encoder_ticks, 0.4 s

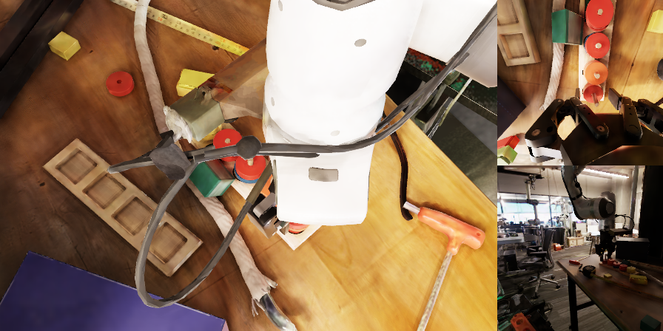R joints 8 22 3 -116 0 138 -74, 591 113 37, 0 0 -100, -99 11 0, 51. Camera 780 204 537, -34 -30 -89, -67 75 1
2138,2300,2080,727,2045,3620,1212,51

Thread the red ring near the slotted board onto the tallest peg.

2128,2269,2084,736,2042,3578,1184,52
